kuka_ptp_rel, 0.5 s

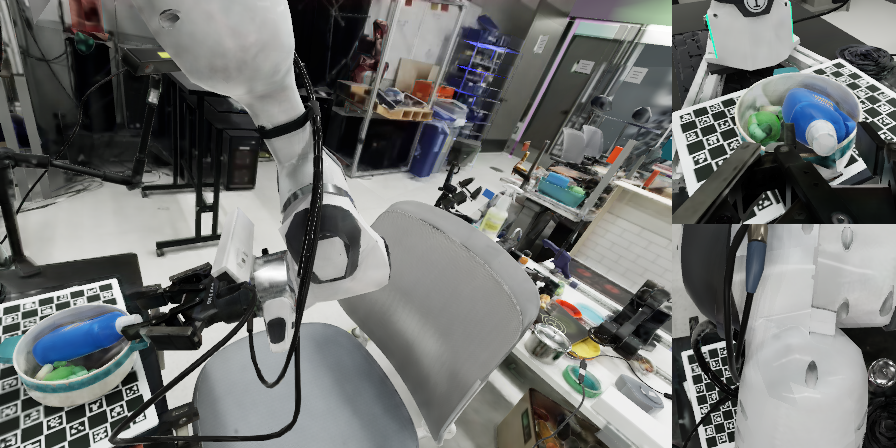R joints -12 34 0 -113 8 80 6, 313 -26 275, -87 33 -37, 37 93 -2, 49. Camera 312 -400 657, 54 69 -49, 84 -50 22

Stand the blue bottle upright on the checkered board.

PTP_REL {A1 -0.03, A2 1.81, A3 0.26, A4 0.02, A5 -0.09, A6 -0.92, A7 -0.22}
GRIP(48.4)
